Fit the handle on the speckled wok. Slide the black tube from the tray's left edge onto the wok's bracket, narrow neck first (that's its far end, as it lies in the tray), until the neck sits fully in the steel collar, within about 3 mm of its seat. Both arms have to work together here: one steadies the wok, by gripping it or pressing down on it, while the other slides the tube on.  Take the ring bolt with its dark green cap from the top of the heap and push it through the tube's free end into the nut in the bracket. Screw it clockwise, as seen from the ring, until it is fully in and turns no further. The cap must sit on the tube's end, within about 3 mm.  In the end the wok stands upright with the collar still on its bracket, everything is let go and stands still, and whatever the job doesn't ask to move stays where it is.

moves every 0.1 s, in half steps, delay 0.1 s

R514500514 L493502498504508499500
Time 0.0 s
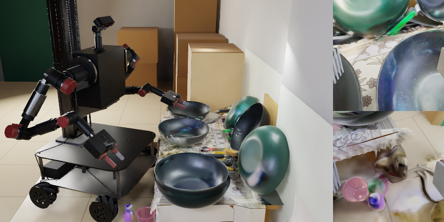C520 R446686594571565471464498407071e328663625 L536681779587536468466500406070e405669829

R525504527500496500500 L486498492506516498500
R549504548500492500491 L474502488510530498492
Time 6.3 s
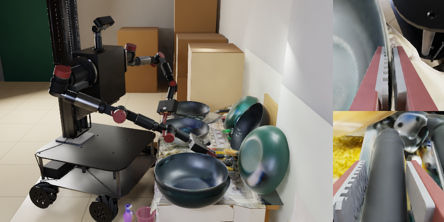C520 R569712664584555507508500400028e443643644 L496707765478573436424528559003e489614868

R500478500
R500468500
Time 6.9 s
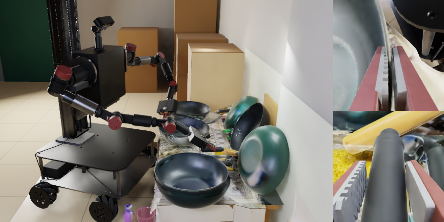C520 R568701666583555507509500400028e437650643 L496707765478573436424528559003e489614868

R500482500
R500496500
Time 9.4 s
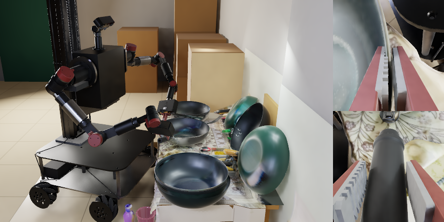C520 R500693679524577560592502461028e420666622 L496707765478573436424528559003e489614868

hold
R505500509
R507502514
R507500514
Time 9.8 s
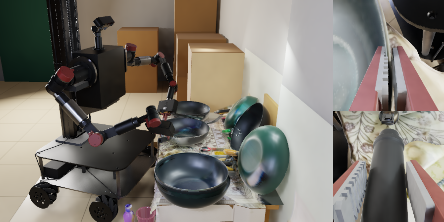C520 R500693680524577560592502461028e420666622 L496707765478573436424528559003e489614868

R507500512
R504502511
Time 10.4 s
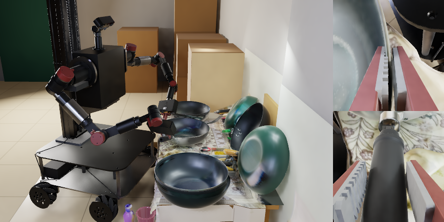C520 R502694684524577560592502461028e422665625 L496707765478573436424528559003e489614868

hold
hold
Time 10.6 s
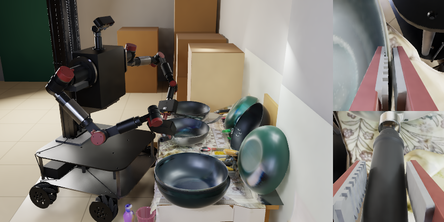C520 R502694684524577560592502461028e422665625 L496707765478573436424528559003e489614868

hold
R504504505
R506506511
R507506514
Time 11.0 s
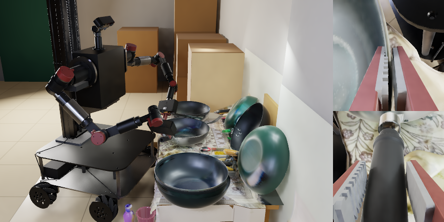C520 R503695685524576560592502461028e422665626 L496707765478573436424528559003e489614868

R508506516
R507504514
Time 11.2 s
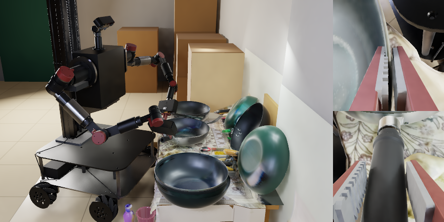C520 R504695687524576560592502461028e422665627 L496707765478573436424528559003e489614868

R507504514
R506502511
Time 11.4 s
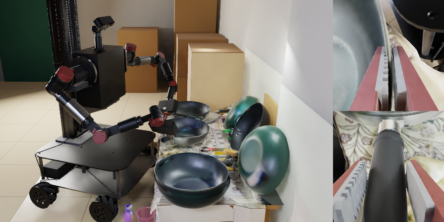C520 R504696688524576560592502461028e423664628 L496707765478573436424528559003e489614868

R505502507
R501502504
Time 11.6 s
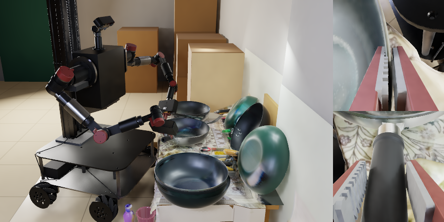C520 R505696689524577560592502461028e423664628 L496707765478573436424528558003e489614868

hold
hold
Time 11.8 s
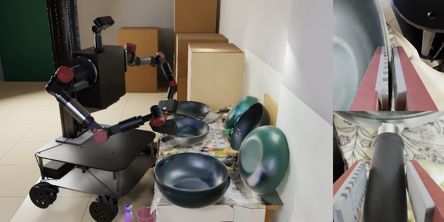C520 R505696689524577560592502461028e424664628 L496707765478573436424528558003e489614868

hold
R502500499500500500514
R501500502500500500508
hold
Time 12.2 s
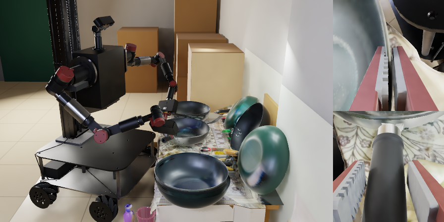C520 R505696689524577560592502461035e424664628 L496707765478573436424528558003e489614868

hold
hold
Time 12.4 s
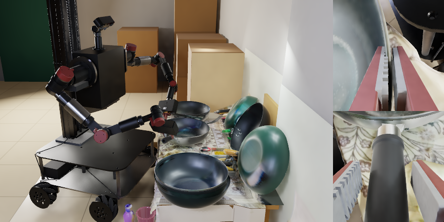C520 R505696690524577560592502461037e424664629 L496707765478573436424528558003e489614868

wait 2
R500488500
R500476500
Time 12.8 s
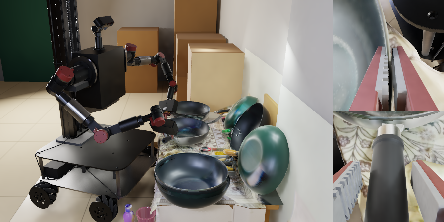C520 R505696690524577560592502461037e424664628 L496707765478573436424528558003e489614868

R512468491499508498500
R524464485499516496500
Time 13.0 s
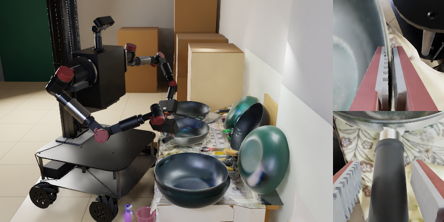C520 R505693690525577559592501460037e424663628 L496707765478573436424528558003e489614868

R544478469499532492500
R561494456498544490500
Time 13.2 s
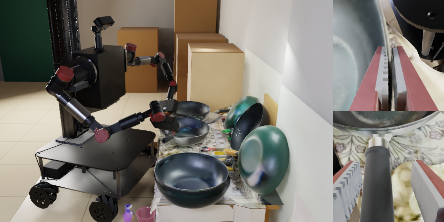C520 R509689687532576557588499452037e425663628 L496707765478573436424528558003e489614868

R565500455498548490500
R565502455498548490500
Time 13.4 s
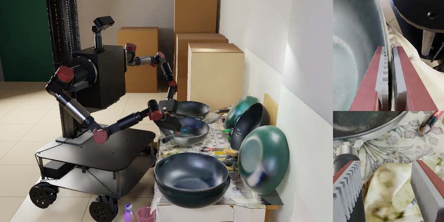C520 R516689683544575549578496438037e423664629 L496707765478573436424528558003e489614868

R565502455498546490500
R564506453497548491500
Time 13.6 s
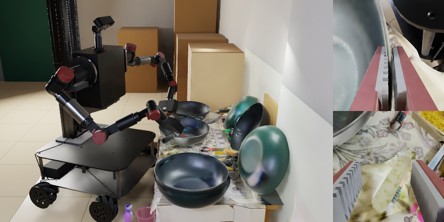C520 R523689677555574539565493424037e422666630 L496707765478573436424528558003e489614868

R564508453497548491500
R562510454498546490500
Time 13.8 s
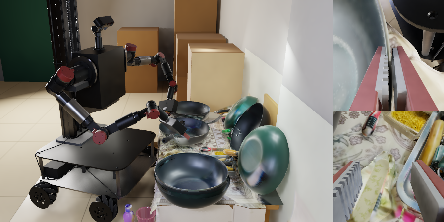C520 R531689672564571528549490413037e421666633 L496707765478573436424528558003e489614868

R563512456498548490500
R565512455497548491500
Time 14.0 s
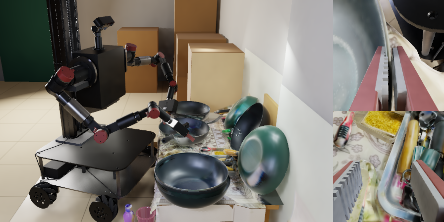C520 R538691666571569515531488406037e422665637 L496707765478573436424528558003e489614868

R565514455497546491500
R563514456497546491500
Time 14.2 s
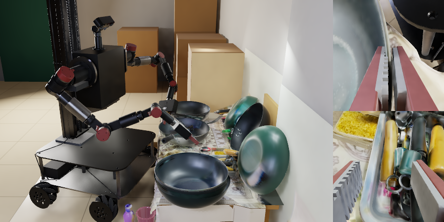C520 R544693662574567501513487402037e424663641 L496707765478573436424528558003e489614868

R550524462497536492500
R542526474497528492500
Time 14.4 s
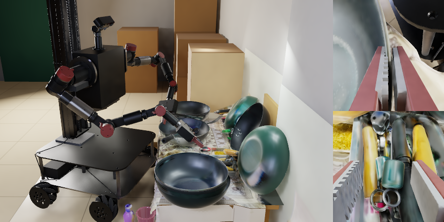C520 R551695657576564488496487401037e427660645 L496707765478573436424528558003e489614868

R530534483498518494500
R516544490497506499500
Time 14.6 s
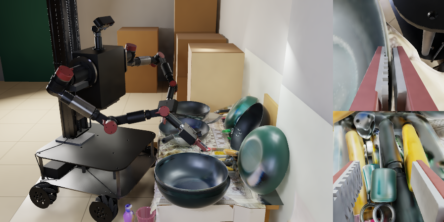C520 R555699654576562480486487402037e430657647 L496707765478573436424528558003e489614868

R509532497
R504524499
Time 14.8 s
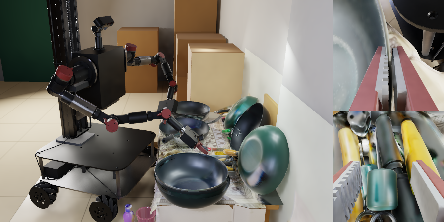C520 R556703653575562479484486402037e432655647 L496707765478573436424528558003e489614868

R503510501
hold
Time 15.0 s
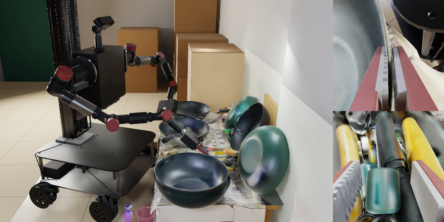C520 R557705653575562479484486402037e432655647 L496707765478573436424528558003e489614868

hold
hold
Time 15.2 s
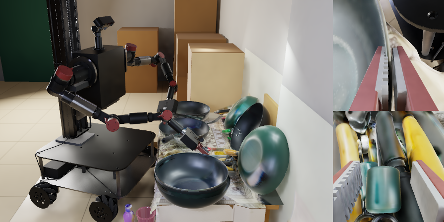C520 R557705653575562479484486402037e432655647 L496707765478573436424528558003e489614868

R502510499
R504520499501498502500
R504522499
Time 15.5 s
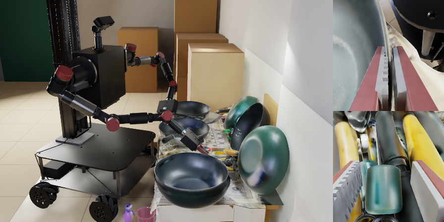C520 R557706653575562479484486402037e433654647 L496707765478573436424528558003e489614868

R502522499
R500518500
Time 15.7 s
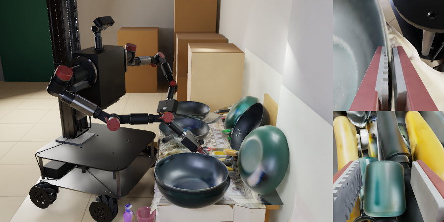C520 R557709653575563480485486402037e433654647 L496707765478573436424528558003e489614868

R500512500
R502506499
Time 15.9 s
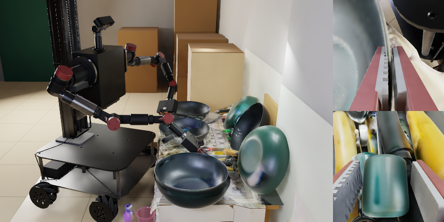C520 R557710653575563480485486402037e434653647 L496707765478573436424528558003e489614868

hold
R500500500500500500464
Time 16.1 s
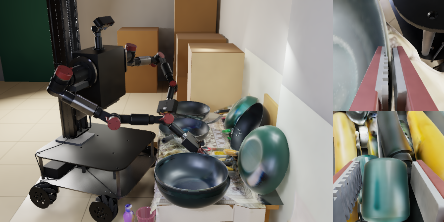C520 R558710653576562480485486402037e434653647 L496707765478573436424528558003e489614868

R498500501500500500464
R500500500500500500470
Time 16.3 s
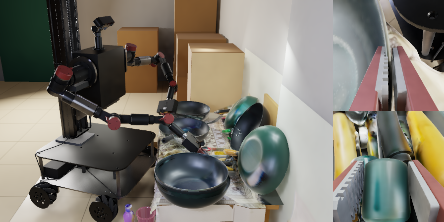C520 R558710653576562480485486402031e434653647 L496707765478573436424528558003e489614868

R500500500498500501470
R500500500500500500470
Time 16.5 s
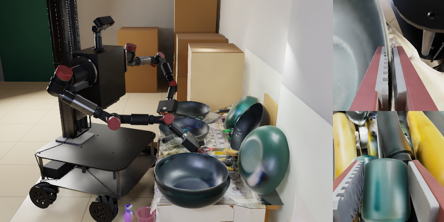C520 R558710653576562480485486402031e434653647 L496707765478573436424528558003e489614868

R500496500
R500490500
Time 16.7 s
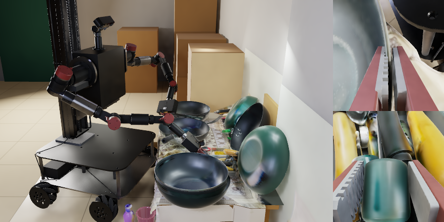C520 R558710653576562480485486402031e434653647 L496707765478573436424528558003e489614868

R500476500
R500462500499500496490
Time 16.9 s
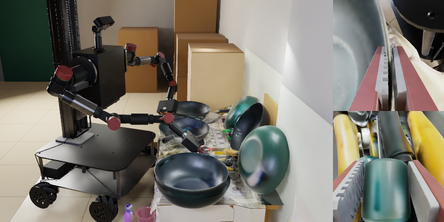C520 R558709654576562480485486402031e434653647 L496707765478573436424528558003e489614868

R500450500498500490490
R500440500498498488490
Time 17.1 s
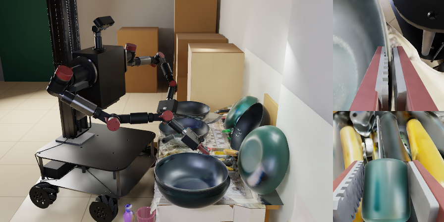C520 R558704654577560480485487402031e432654647 L496707765478573436424528558003e489614868

R500454500497498492490
R500470500498500494490
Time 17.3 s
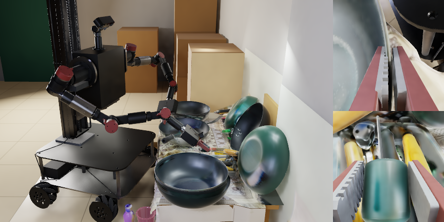C520 R558697654580557480485486402031e431656647 L496707765478573436424528558003e489614868

R500488500
hold
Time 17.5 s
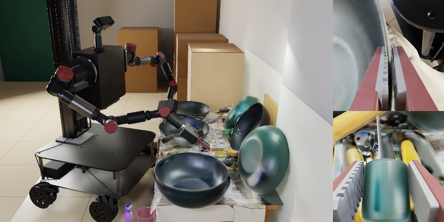C520 R558695654581555480485486402031e430657647 L496707765478573436424528558003e489614868

hold
hold
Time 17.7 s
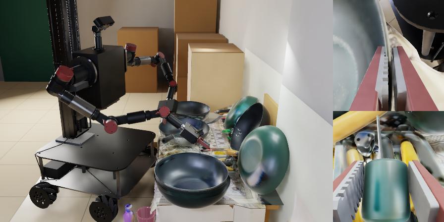C520 R558695654581555480485486402031e430657647 L496707765478573436424528558003e489614868

R482494498503490501490
R464490494503482501490
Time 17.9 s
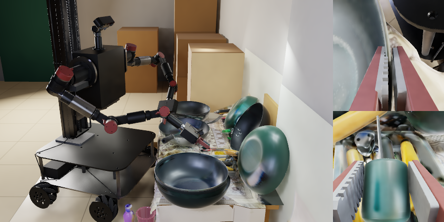C520 R557694654581555481487486402031e429658646 L496707765478573436424528558003e489614868

R432484489505468502490
R405480486506454504490
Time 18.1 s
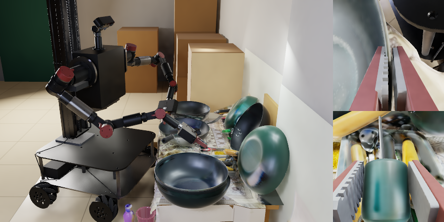C520 R552692654582556489496486401031e423663642 L496707765478573436424528558003e489614868

R397480480508452504490
R396484478506452504490
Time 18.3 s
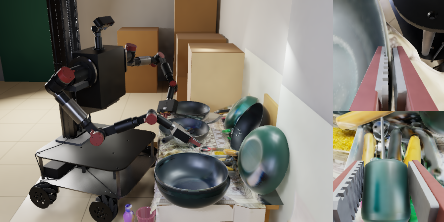C520 R542690652582557505515488402031e415669633 L496707765478573436424528558003e489614868

R396486478506452504490
R396488478507450506490
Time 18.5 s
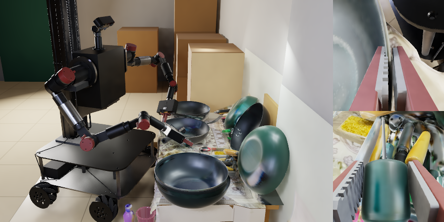C520 R530688650579558522533490406031e408672621 L496707765478573436424528558003e489614868

R397492480507450506490
R398492484506450504490
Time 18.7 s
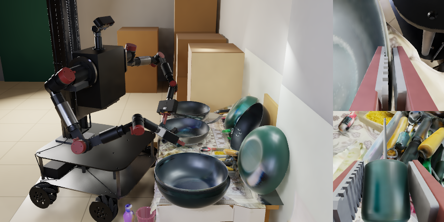C520 R519687649571559538551493414031e402672611 L496707765478573436424528558003e489614868

R397494480506450504490
R398498482506452504490
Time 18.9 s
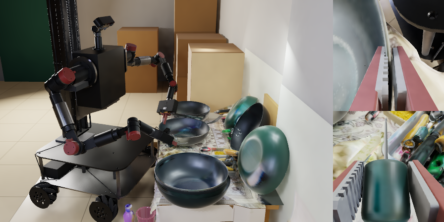C520 R508686647562559552567494426031e398671603 L496707765478573436424528558003e489614868

R400500483506454504490
R405500486504454505490
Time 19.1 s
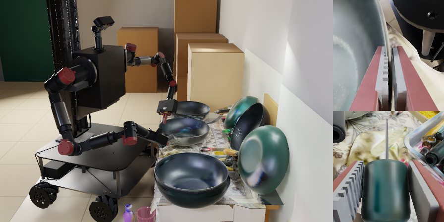C520 R497686646550559563580496440031e394669597 L496707765478573436424528558003e489614868

R440502499503468503490
R474502511503484501490
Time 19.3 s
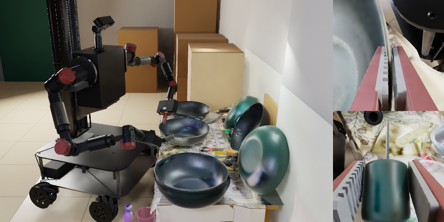C520 R487686644539559571588499453031e393668594 L496707765478573436424528558003e489614868

R493502515501492502490
R504502511
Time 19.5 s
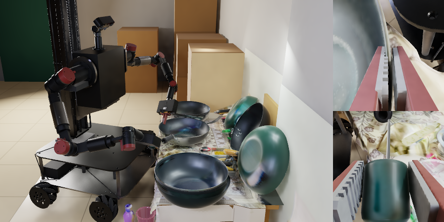C520 R485687645535558573590499457031e393668593 L496707765478573436424528558003e489614868

R504502505
hold
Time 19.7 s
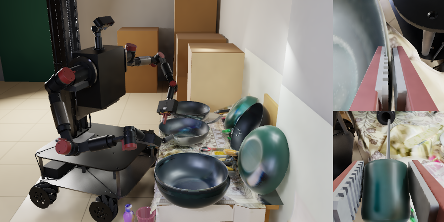C520 R486686646535558573591500458031e394668594 L496707765478573436424528558003e489614868

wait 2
R500502506502498499490
R503504514502494499490
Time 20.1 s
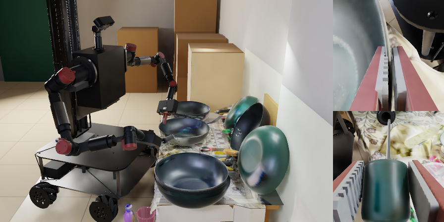C520 R486687646534558574591500458031e395668594 L496707765478573436424528558003e489614868

R506504517
R509504518
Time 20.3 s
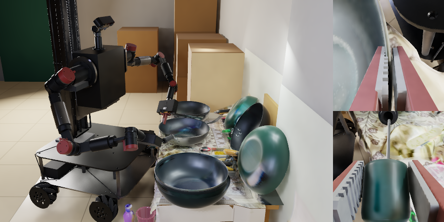C520 R486687648533558574591500460031e396668595 L496707765478573436424528558003e489614868

R512506527
R516506537
